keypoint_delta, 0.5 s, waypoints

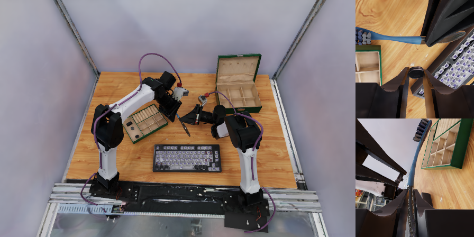R 1 857 509, -97 -4 25, 5 95 32, 9. L -49 833 498, 43 90 1, 61 -29 -74, 19. Camera 954, -2 86 51, 100 3 0

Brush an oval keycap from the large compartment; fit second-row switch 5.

R500500500500508503500492497 L509500432474512514506495493
